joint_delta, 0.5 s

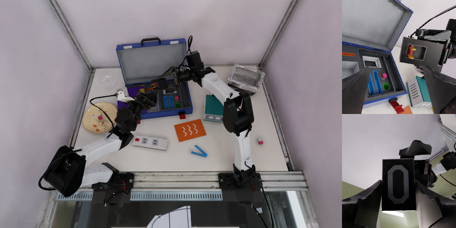R joints 25 125 109 -19 -66 93, 394 63 264, -8 97 -24, -57 -24 -79, 46. L joints -33 70 28 47 -19 -36, 348 126 242, 97 -23 10, -24 -75 62, 84. Camera -179 -3 962, 50 3 -86, 0 -100 -3

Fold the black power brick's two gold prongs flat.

R501499495502501498454 L522556499682602552501
